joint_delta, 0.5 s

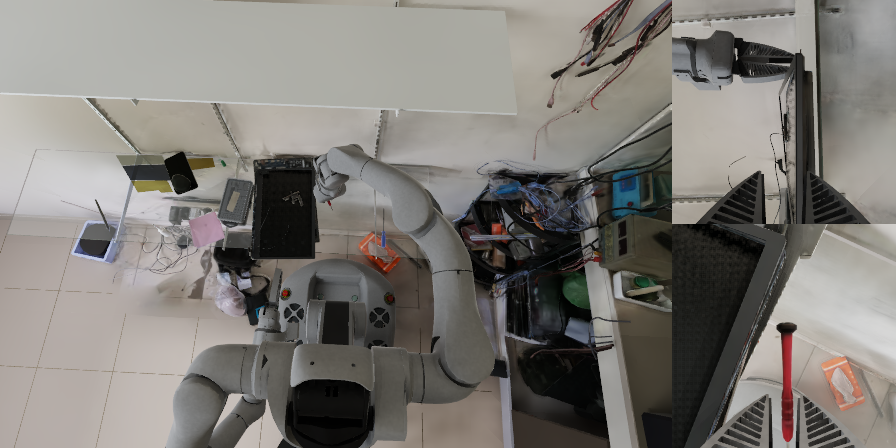R joints 20 2 -124 -51 148 -48 -31, 556 54 22, 15 8 -99, 43 -90 0, 19. L joints 127 18 18 -99 78 19 52, 271 198 40, 100 -6 0, 0 4 -100, 30. Camera 35 -5 1269, 32 2 -95, 5 -100 0

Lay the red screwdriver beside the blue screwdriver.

R495506496510495498504501 L500500500500500500500502
